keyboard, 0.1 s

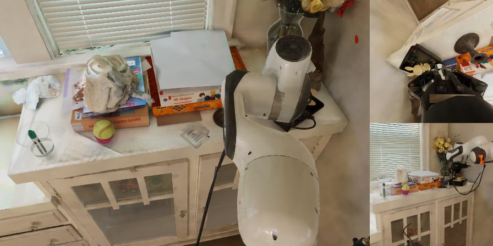R 267 648 619, 15 89 44, -96 2 29, 18. Camera 757, 0 78 63, 100 0 0

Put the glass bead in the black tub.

> d12 f6 w2 e1 x17
